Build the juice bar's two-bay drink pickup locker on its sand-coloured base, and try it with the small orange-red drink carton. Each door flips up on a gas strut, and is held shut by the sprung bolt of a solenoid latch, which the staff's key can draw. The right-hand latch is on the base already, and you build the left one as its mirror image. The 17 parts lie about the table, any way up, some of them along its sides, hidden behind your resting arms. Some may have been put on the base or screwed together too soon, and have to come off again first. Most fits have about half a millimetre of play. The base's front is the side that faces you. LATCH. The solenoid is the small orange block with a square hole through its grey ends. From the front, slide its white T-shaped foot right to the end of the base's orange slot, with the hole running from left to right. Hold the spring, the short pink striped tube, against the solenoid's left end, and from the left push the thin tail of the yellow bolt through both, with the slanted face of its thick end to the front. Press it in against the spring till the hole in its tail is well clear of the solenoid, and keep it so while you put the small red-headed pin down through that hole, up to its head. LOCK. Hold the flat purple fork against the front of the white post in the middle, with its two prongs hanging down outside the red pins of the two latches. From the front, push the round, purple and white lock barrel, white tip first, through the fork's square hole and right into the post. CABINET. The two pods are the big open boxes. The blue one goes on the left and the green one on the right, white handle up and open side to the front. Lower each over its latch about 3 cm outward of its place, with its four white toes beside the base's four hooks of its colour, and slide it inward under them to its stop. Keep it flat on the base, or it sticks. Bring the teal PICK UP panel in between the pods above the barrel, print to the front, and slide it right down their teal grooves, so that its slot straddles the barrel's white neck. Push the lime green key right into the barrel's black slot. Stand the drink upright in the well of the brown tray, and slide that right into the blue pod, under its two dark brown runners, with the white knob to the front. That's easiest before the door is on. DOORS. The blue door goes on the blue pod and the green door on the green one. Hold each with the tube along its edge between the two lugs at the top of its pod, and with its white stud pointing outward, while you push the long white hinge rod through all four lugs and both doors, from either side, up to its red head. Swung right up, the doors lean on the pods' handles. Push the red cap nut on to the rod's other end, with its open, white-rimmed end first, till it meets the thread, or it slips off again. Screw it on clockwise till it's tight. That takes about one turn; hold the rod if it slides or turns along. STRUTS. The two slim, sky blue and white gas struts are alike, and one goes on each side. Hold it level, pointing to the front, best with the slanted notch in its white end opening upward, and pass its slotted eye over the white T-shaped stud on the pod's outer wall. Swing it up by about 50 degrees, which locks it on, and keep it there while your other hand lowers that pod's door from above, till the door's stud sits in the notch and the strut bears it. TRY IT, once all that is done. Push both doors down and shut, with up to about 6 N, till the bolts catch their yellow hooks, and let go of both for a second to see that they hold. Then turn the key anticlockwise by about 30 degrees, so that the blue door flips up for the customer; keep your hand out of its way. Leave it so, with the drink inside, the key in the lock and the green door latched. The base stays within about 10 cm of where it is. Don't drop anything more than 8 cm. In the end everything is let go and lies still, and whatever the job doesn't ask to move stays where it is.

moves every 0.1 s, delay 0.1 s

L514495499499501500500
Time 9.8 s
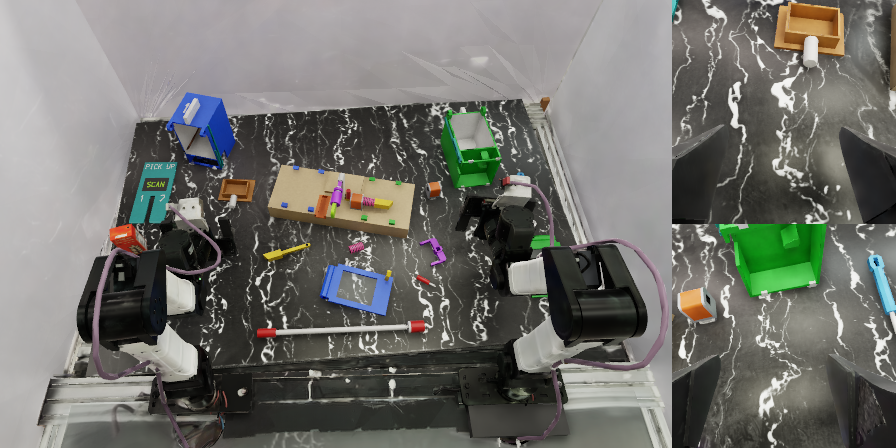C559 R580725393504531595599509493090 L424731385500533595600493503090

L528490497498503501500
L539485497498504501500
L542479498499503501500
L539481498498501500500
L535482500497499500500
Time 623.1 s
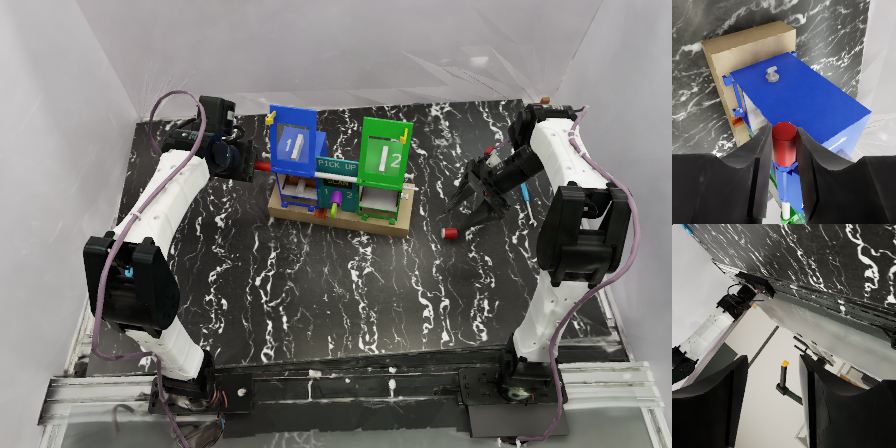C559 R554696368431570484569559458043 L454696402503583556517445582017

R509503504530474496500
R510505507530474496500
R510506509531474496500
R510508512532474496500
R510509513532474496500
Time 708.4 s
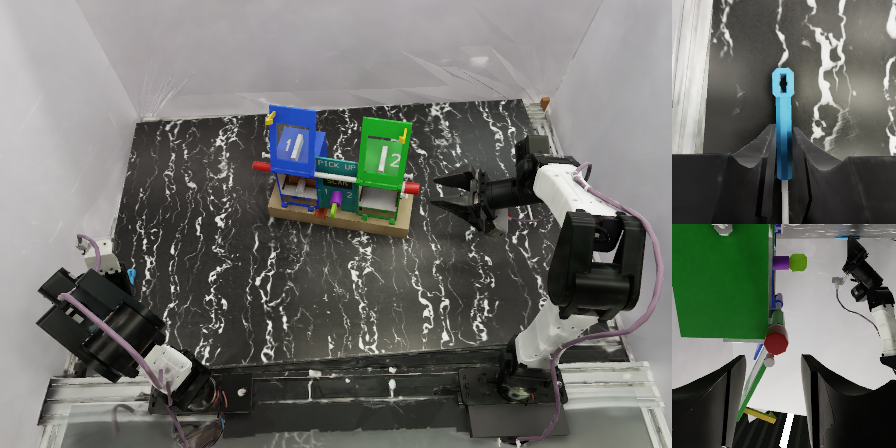C559 R547696382416551517482503402047 L381740351491568573598494517011

L508454527505502493490
L513457540508503489490
L521465545509504485490
L524469547510504482490
L525470550512503480490
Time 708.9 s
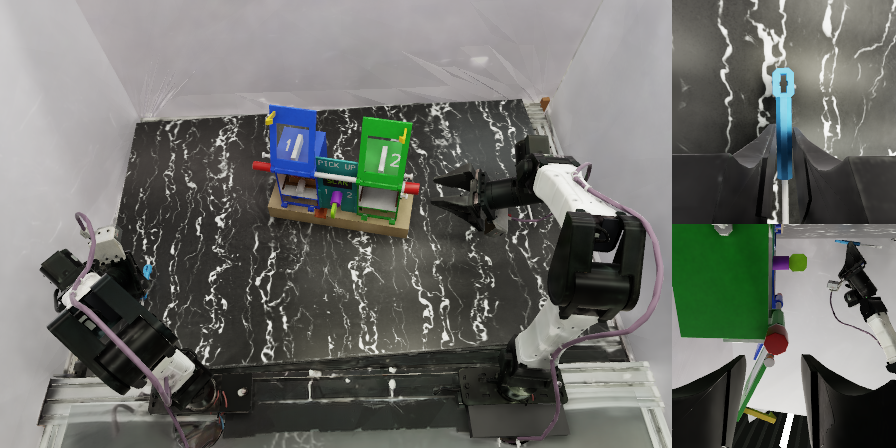C559 R547696382416551517482503402047 L391735355506573568596478515011

L525468553513503480490
L526466556514503480490
L526464558515504479490
L527464558515504479490
L528464558516503478490
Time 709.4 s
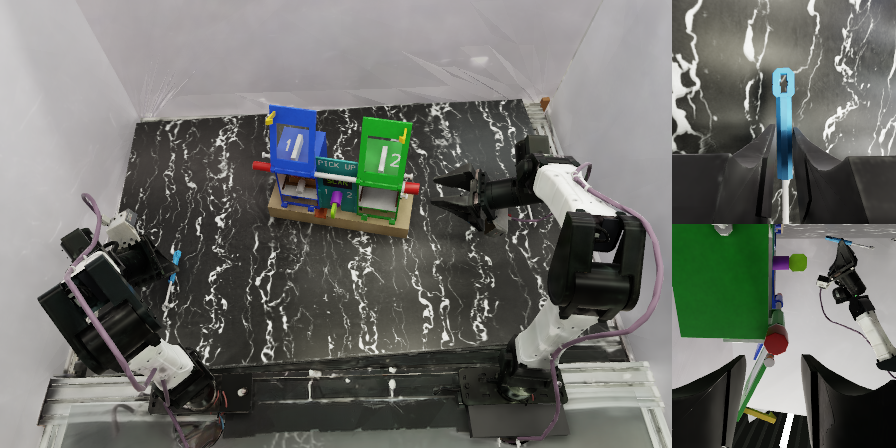C559 R547696382416551517482503402047 L405734364529570565585450515011

L528464559516503478490
L528463561518503478490
L527461563519504478490
L528460563519504478490
L529458563520504477490
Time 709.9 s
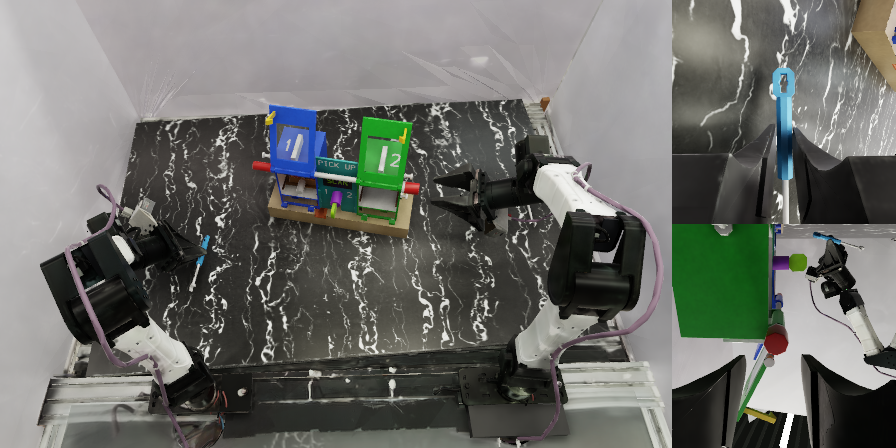C559 R547696382416551517482503402047 L420734374550560563566427517011

L530457562520504477490
L531457560520504476490
L532456559521505476490
L531455558521505476490
L530453555522505477490
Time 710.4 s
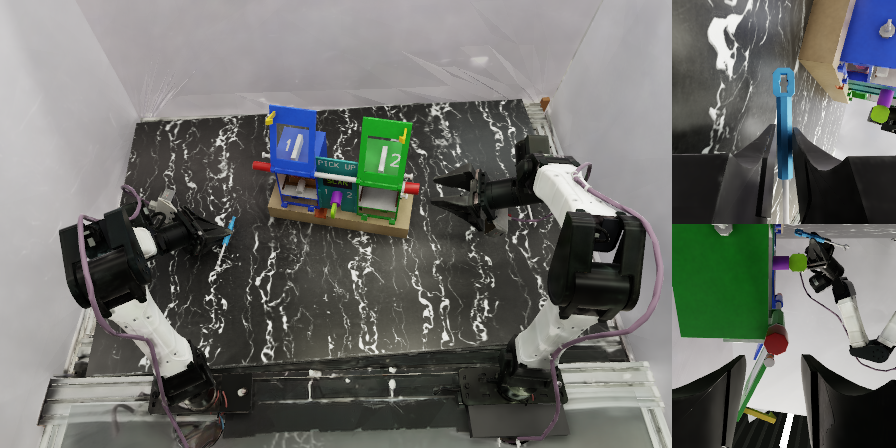C559 R547696382416551517482503402047 L434734386565543563540410519011

L528451552522506479490
L527449548523506481490
L525449544524506483490
L523450538524506485490
L517452529523505489490
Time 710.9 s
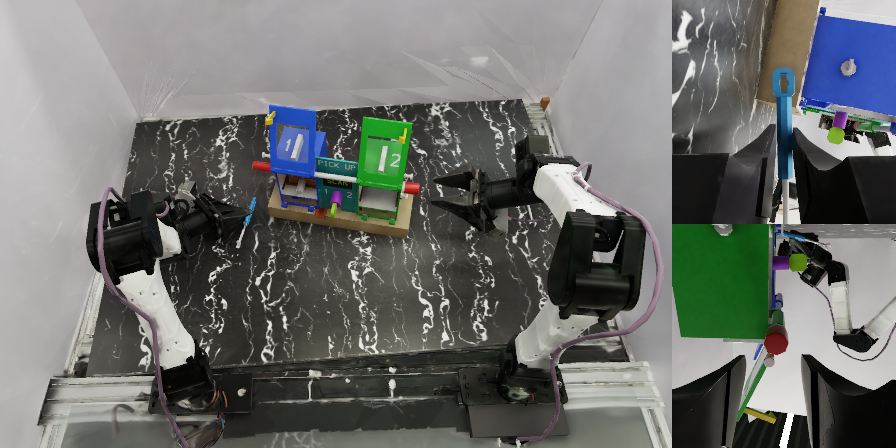C559 R547696382416551517482503402047 L445733398573524564515403520011

L515453523523505491490
L513455519522505493490
L514458518522505495490
L513462515521505496490
L512464512521505498490
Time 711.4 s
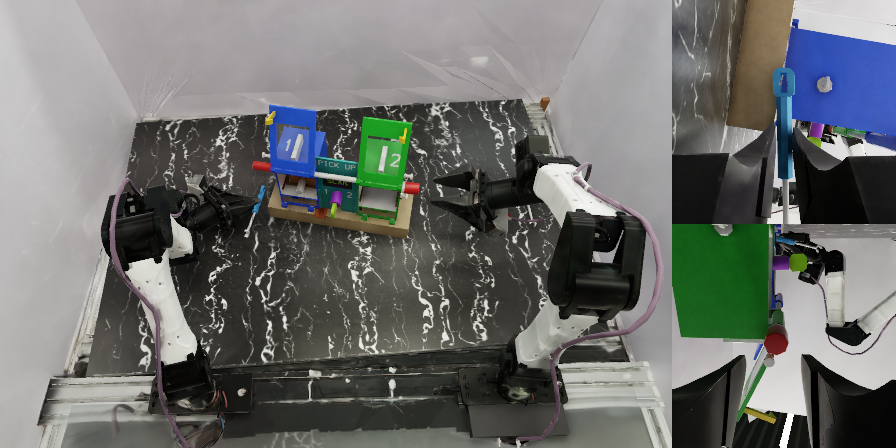C559 R547696382416551517482503402047 L450730404576512564501402517011

L511465511521504500490
L511466509520503501490
L512467509520503502490
L510468509520502502490
L506469509520502502490
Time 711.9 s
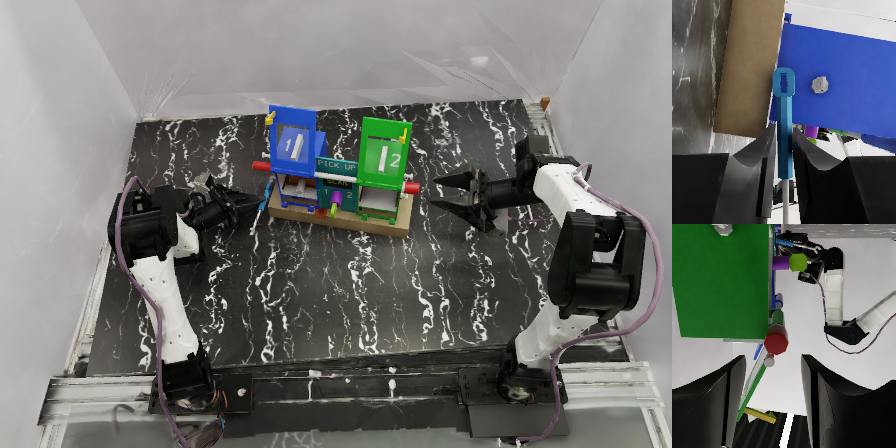C559 R547696382416551517482503402047 L453729404577510563499401517011

L504469509520502502490
L502469508520502502490
L502470508519502502490
L502470508519502502490
L502471508519502502490
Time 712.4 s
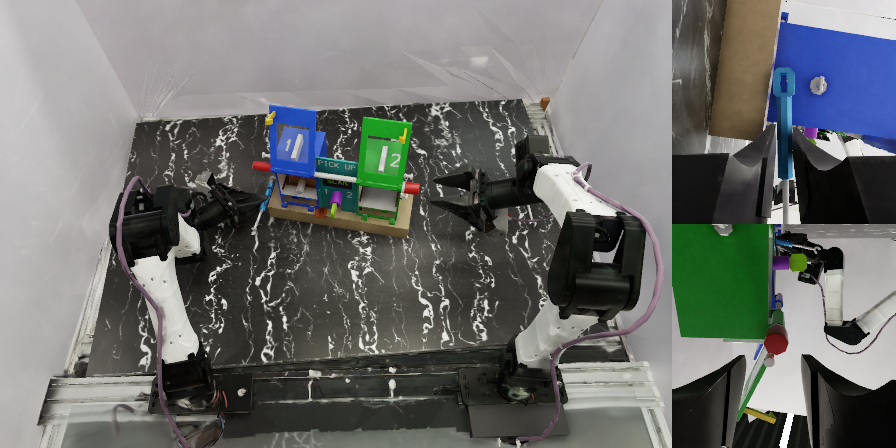C559 R547696382416551517482503402047 L454728404577509563499401515011

L502474506517502502490
L502479503514501502490
L502485500511501501490
L501488499508501501490
L501491499506501501490
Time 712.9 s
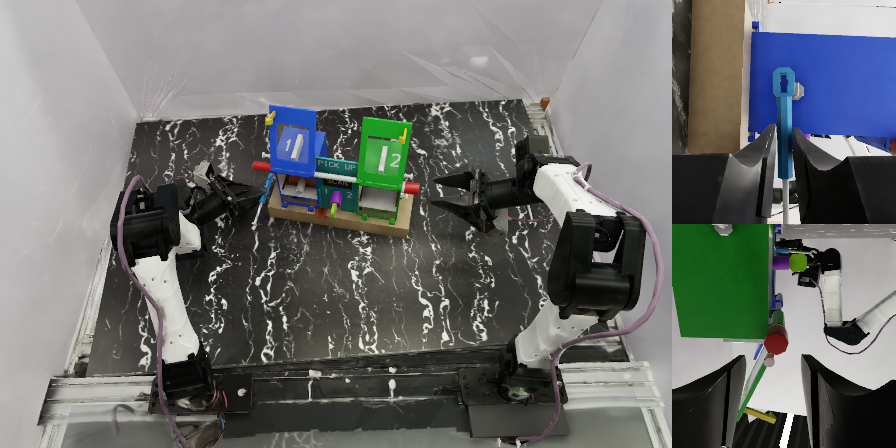C559 R547696382416551517482503402047 L454722407578502563501400503011

L500494499504501501490
L500496500
L499497500
L499498501
L499498501
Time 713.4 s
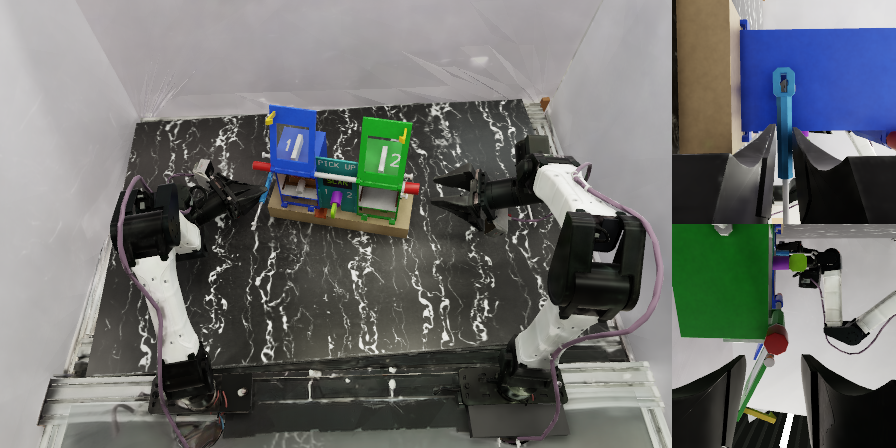C559 R547696382416551517482503402047 L455721406578501562501400500011

L499498501
hold
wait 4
L499502500
L499502500
L501502500
